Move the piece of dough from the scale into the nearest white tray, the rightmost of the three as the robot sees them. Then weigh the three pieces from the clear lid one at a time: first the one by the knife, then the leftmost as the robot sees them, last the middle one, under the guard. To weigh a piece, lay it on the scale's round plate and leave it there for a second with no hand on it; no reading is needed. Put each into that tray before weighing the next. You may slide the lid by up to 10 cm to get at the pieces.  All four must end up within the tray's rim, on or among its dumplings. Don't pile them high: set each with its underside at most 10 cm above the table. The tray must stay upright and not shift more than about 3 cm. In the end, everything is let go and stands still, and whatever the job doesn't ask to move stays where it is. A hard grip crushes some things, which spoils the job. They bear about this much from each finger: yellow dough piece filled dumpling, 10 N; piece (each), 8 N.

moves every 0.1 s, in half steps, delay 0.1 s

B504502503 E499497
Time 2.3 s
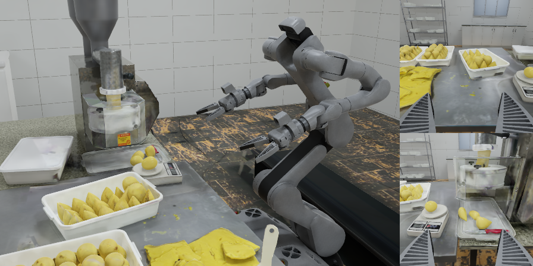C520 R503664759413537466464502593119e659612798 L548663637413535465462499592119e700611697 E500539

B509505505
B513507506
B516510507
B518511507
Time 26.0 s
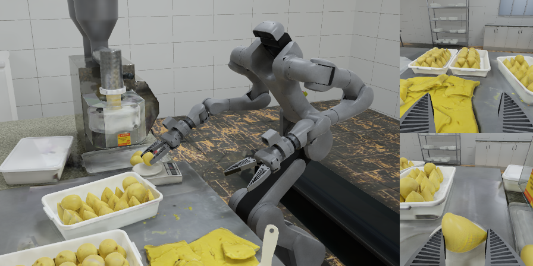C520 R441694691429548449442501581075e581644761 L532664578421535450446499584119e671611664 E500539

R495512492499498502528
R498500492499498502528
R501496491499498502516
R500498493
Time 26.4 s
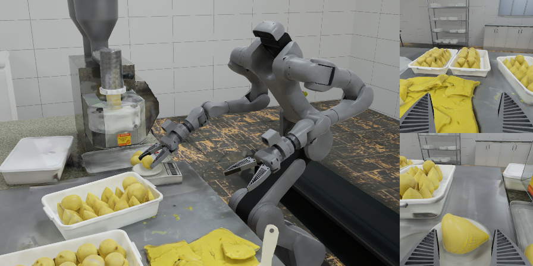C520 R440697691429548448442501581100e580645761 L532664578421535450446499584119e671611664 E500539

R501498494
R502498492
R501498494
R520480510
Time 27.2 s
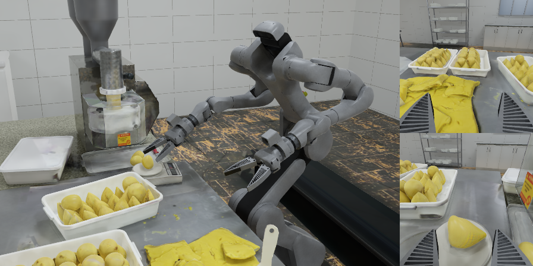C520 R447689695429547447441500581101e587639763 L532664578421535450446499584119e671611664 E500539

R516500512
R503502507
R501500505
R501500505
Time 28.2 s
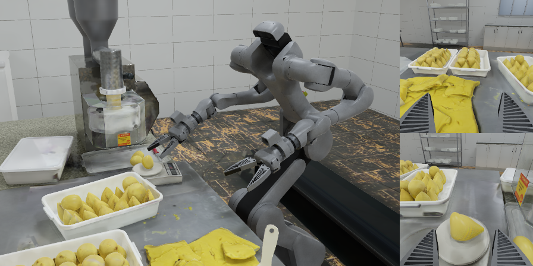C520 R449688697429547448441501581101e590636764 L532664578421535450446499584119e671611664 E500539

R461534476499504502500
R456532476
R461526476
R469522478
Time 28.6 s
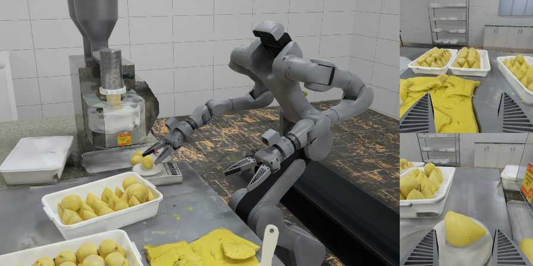C520 R443695693428547449442501582101e585642761 L532664578421535450446499584119e671611664 E500539

R482512487
R493504496
hold
hold
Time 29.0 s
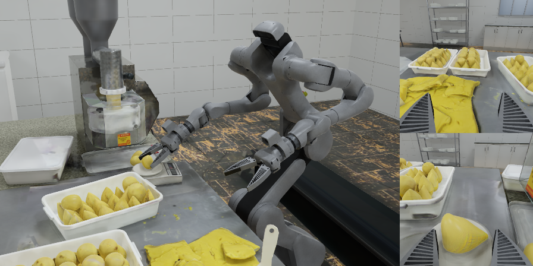C520 R440697691428546449442501582101e581645760 L532664578421535450446499584119e671611664 E500539

R498502499502502501477
R498502499502502501477
R499500497500500500490
hold
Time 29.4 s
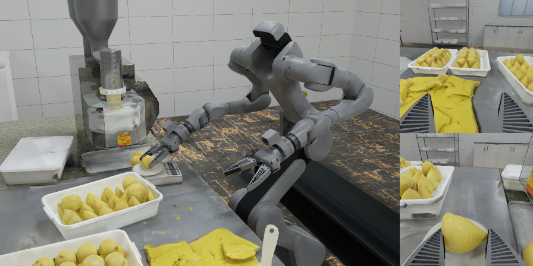C520 R440697691428547449443501582077e582645760 L532664578421535450446499584119e671611664 E500539

hold
hold
R500500500500500500495
R500500500500500500495
hold
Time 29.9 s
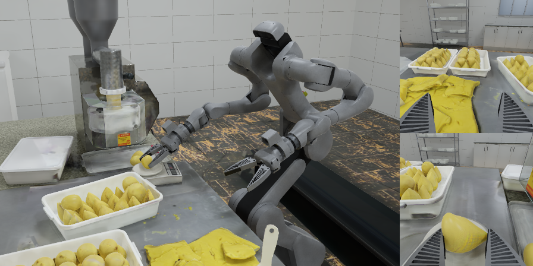C520 R440697691428547449443500582075e581645760 L532664578421535450446499584119e671611664 E500539

hold
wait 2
R499480497
R497460493
R485436482
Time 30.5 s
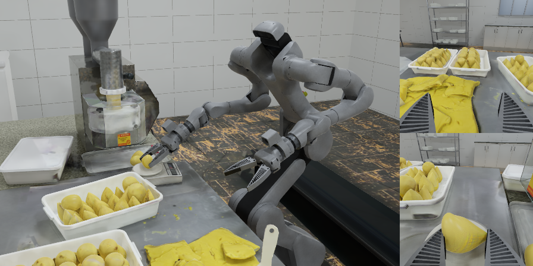C520 R440695690428547449443501582074e581645759 L532664578421535450446499584119e671611664 E500539

R479424469
R464428443
R455438423
R447458399499496502500
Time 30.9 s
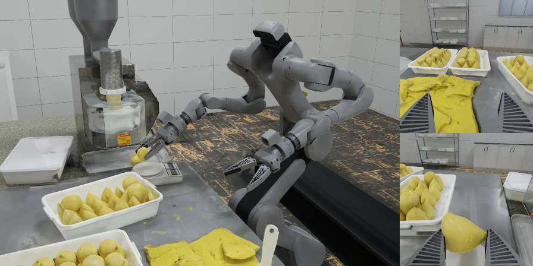C520 R436684682428548450443500582074e572650756 L532664578421535450446499584119e671611664 E500539

R437474391
R433484391498496503500
R432484393
R432484393499498502500
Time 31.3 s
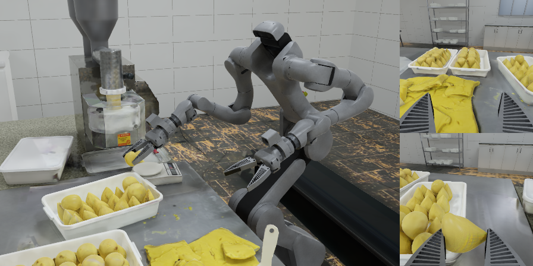C520 R425681660430548447441501580074e554659742 L532664578421535450446499584119e671611664 E500539

R433484391499496502500
R430484392
R433488391
R434490389499498502500
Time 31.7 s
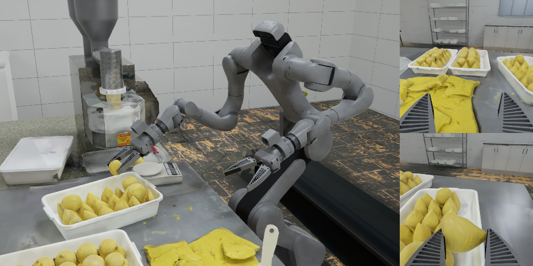C520 R413681638431548446439500579074e537661726 L532664578421535450446499584119e671611664 E500539

R434490389
R434492389496498502500
R438496387496496502500
R444496400
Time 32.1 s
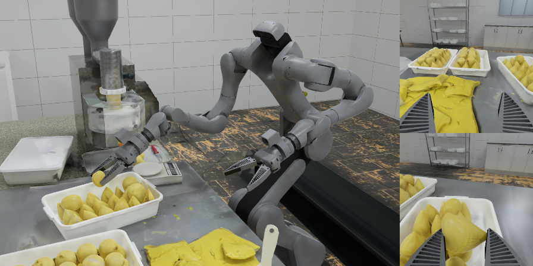C520 R401683616432548445437500578074e524657711 L532664578421535450446499584119e671611664 E500539

R451494411
R471492447
R488488481
R498492496
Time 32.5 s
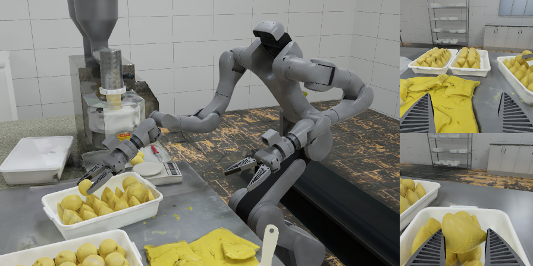C520 R394683603432547444436501577074e516651700 L532664578421535450446499584119e671611664 E500539

R499496497
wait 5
R500512500500498500500
R500526500
R501534503500496500500
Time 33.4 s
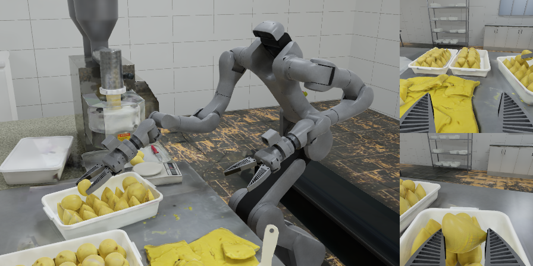C520 R393684602432546443436501577074e516651700 L532664578421535450446499584119e671611664 E500539

R503538502
R502540504
R505540503501496498500
R505530503501496498529
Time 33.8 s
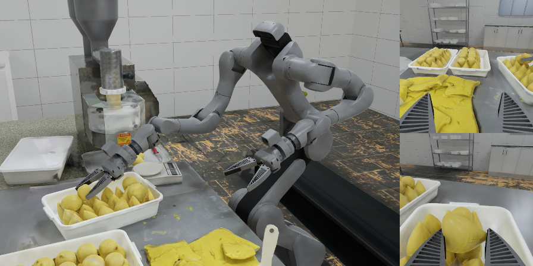C520 R393689602433546442435501576074e516652702 L532664578421535450446499584119e671611664 E500539

R504516505501498498529
R506508501501500498517
R506508501
R505510503
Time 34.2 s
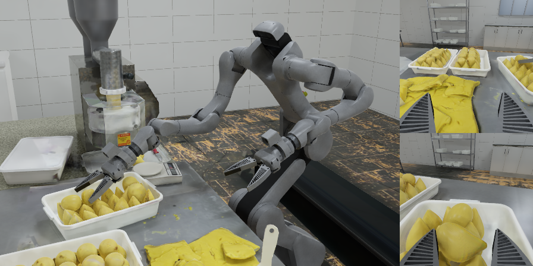C520 R393691602433546441434501575101e516652702 L532664578421535450446499584119e671611664 E500539

R505510503
R503508502
R502504501
hold
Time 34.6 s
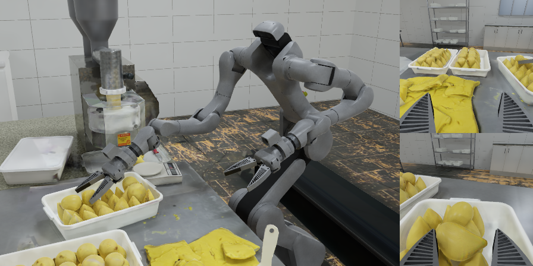C520 R393692602434547441434501575102e516652702 L532664578421535450446499584119e671611664 E500539

hold
hold
R517478515
R533456530
R545446553
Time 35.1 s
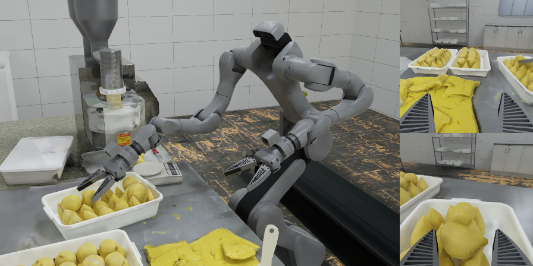C520 R396689604434547441434500575102e518653704 L532664578421535450446499584119e671611664 E500539

R554448568
R562466587501500503500
R566480599
R571502609501498503460
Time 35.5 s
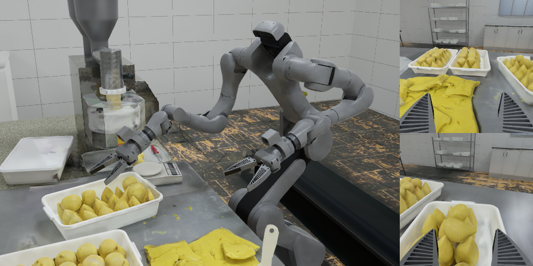C520 R406678618433545441434499575102e527658715 L532663578421535450446499584119e671611664 E500539

R571512614501496503460
R573518618501496503471
R573514615501498503495
R575516614501498503500
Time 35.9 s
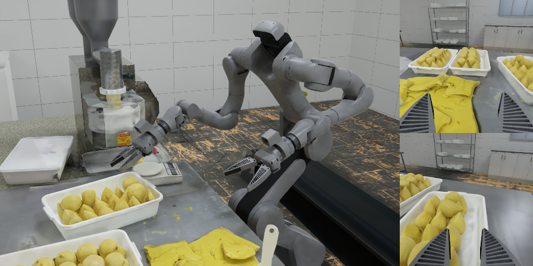C520 R419679641432543441433497574055e542660736 L532663578421535450446499584119e671611664 E500539

R575514614501496503500
R578516614501496503500
R578516614501496503500
R578518614501496503500
